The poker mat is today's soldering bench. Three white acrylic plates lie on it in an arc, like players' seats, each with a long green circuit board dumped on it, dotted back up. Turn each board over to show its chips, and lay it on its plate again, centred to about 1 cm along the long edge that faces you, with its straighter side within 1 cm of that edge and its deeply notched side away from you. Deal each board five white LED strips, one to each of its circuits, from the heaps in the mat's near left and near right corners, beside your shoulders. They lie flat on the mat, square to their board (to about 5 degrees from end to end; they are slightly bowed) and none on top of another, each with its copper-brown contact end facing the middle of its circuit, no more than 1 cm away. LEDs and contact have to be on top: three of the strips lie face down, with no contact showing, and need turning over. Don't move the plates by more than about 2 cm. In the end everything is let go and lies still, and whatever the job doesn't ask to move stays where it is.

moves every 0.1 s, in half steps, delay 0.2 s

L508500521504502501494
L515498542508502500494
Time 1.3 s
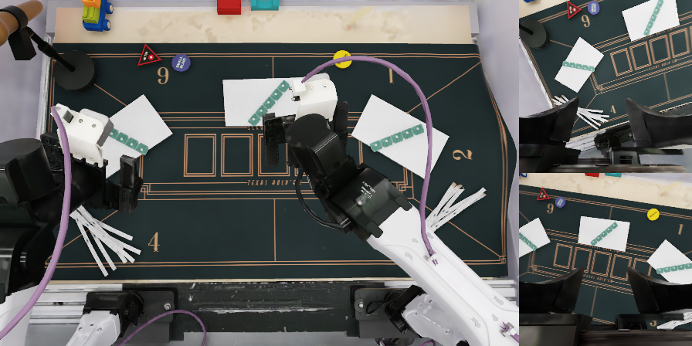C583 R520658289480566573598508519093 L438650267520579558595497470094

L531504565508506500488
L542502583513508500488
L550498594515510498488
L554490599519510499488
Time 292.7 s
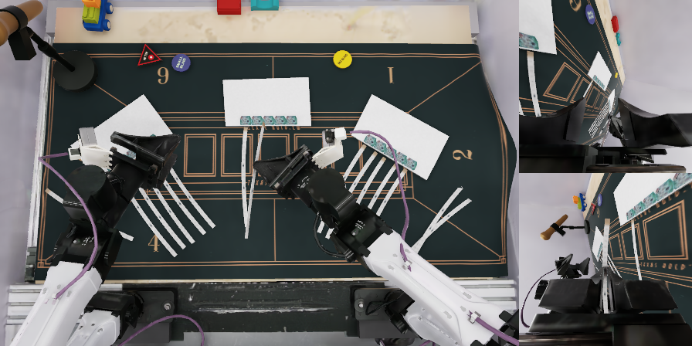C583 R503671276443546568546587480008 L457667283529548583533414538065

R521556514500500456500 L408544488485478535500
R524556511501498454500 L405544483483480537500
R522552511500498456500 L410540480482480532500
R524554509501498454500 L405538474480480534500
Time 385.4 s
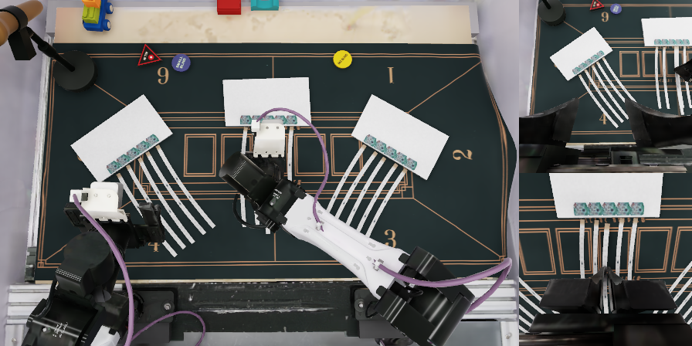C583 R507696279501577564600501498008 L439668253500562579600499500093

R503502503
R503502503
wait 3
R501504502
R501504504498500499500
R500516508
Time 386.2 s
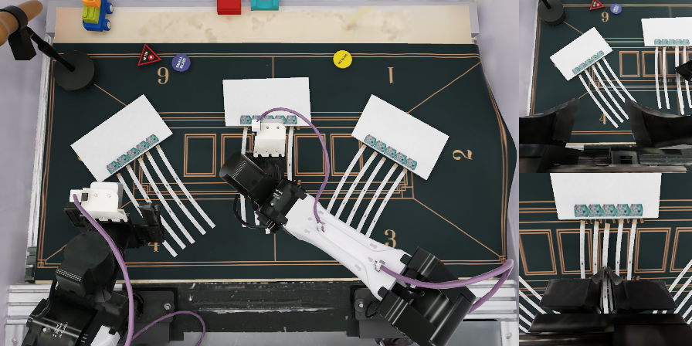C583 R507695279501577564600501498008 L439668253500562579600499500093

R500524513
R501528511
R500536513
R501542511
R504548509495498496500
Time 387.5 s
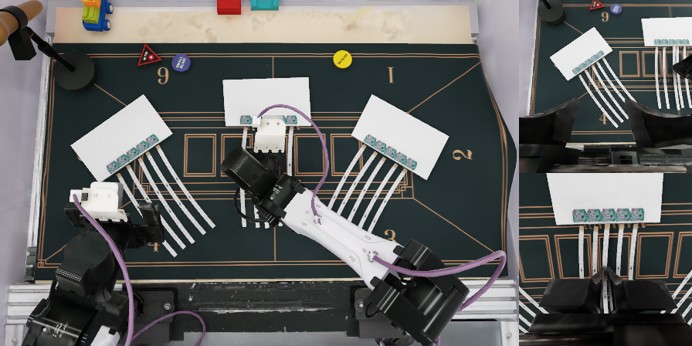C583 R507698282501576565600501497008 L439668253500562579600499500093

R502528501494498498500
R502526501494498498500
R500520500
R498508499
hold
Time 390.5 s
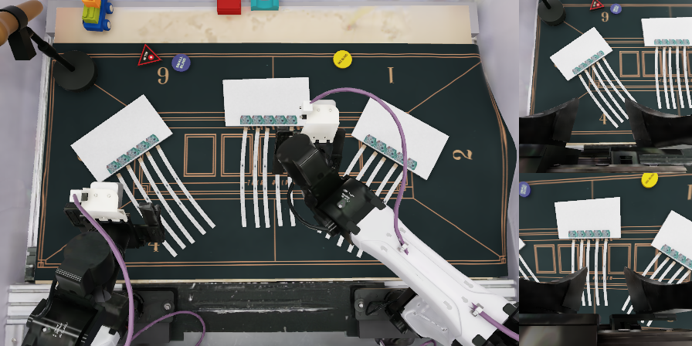C583 R526675284495571571600508500086 L439668253500562579600499500093

R571488456498494493500
R584488448498496493500
R567486457497496495500
R563488456499496496500
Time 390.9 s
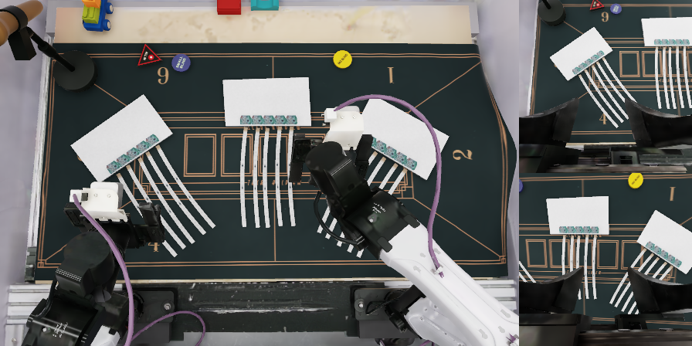C583 R535672280495571571600506501093 L439668253500562579600499500093

R565500450498494493500
R581508438496494491500
R565506450498494493500
R561506449500494494500
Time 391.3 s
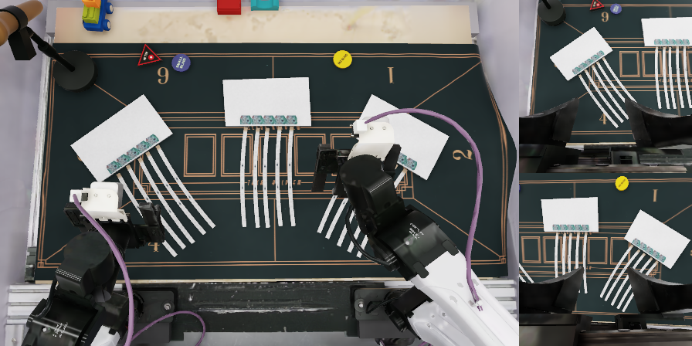C583 R547667275495569573600505502093 L439668253500562579600499500093

R560516445498494493500
R571526435496494491500
R557520446498494493500
R548522451498494493500
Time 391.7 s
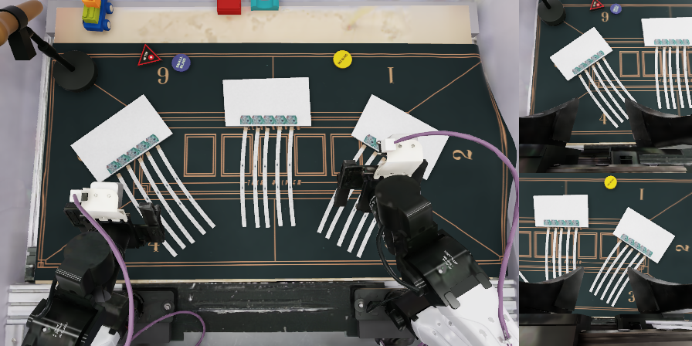C583 R557665268496566575600504502093 L439668253500562579600499500093

R538530455498494493500
R538538455496496493500
R533534458495496494500
R527528464497496495500
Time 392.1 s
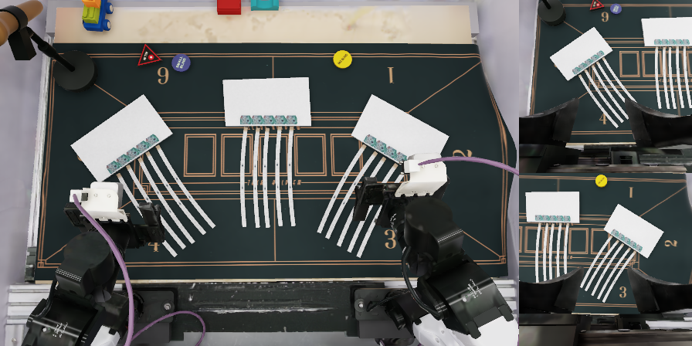C583 R565665262497563577600502502093 L439668253500562579600499500093

R521526471495496496500
R514528475493496496500
R513526479494498498500
R512528481496500499500
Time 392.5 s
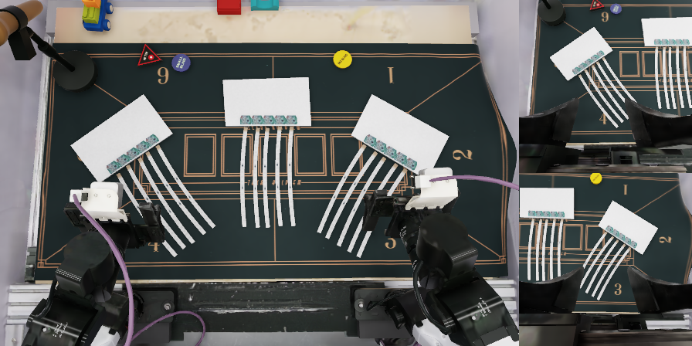C583 R570666258498562579600501502093 L439668253500562579600499500093

R514528479
R516524480498502499500
R513524483
R508524486
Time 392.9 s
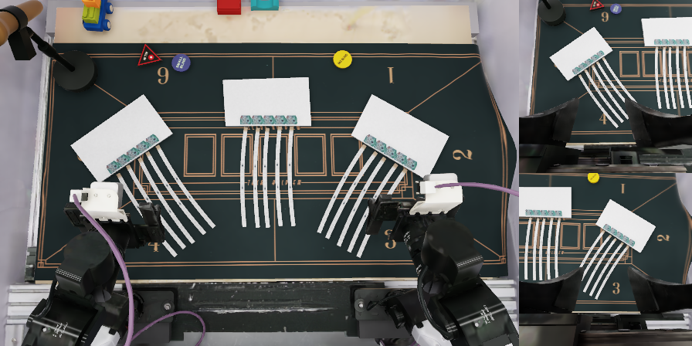C583 R572666257498560580600501501093 L439668253500562579600499500093

R503526488
R499526489494498498500
R499524489494500498500
R499522489
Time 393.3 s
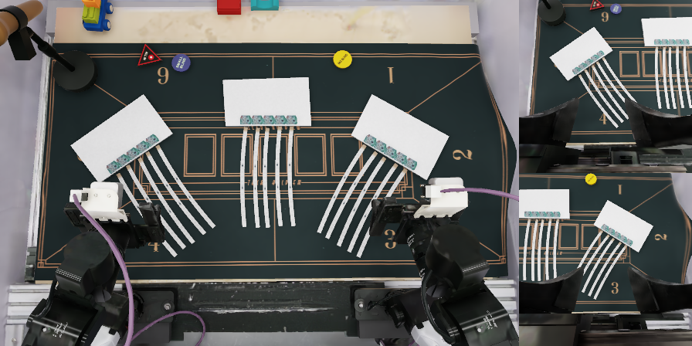C583 R573666256499559580600501500093 L439668253500562579600499500093

R502520492
R502518492
R502512494
R501504498
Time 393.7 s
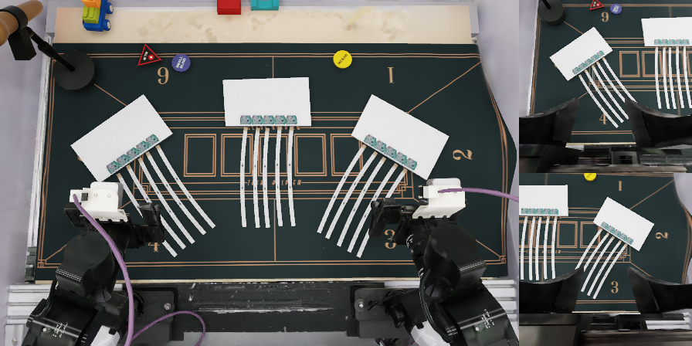C583 R574668255500561579600500500093 L439668253500562579600499500093

hold
hold
hold
hold
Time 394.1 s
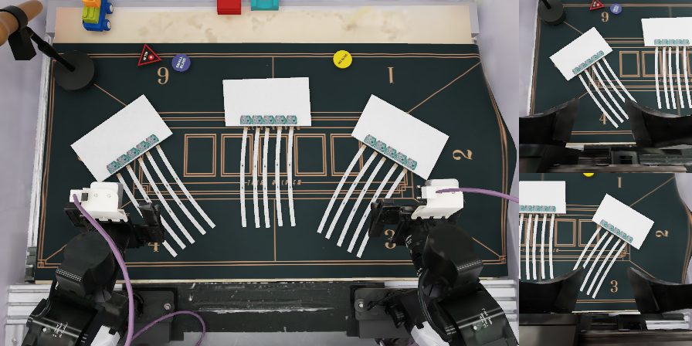C583 R574669255500561579600499500093 L439668253500562579600499500093

hold
hold
hold
hold
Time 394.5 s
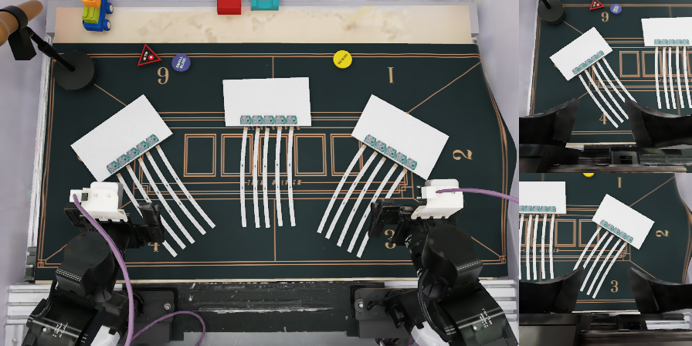C583 R574669255500561579600500500093 L439668253500562579600499500093

hold
hold
hold
hold
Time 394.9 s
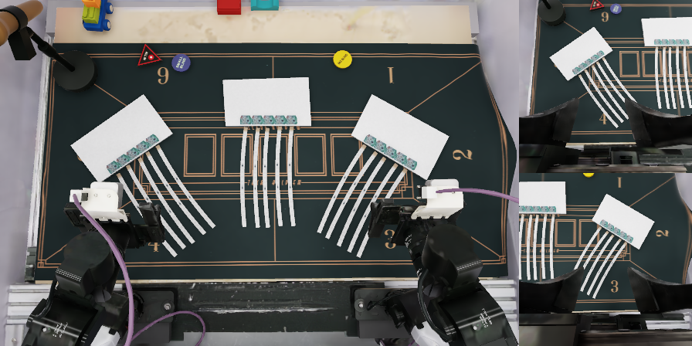C583 R574669255500561579600500500093 L439668253500562579600499500093

hold
hold
hold
hold
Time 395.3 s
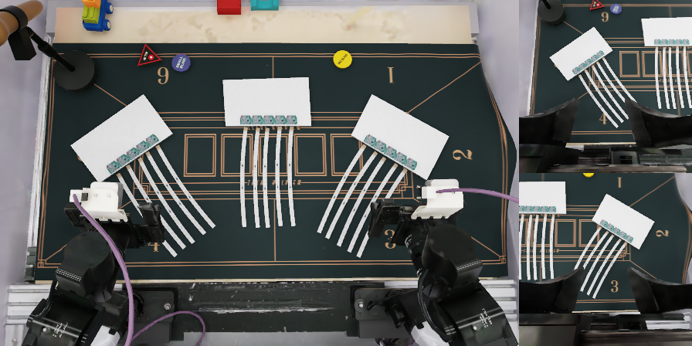C583 R574669255500561579600500500093 L439668253500562579600499500093

done
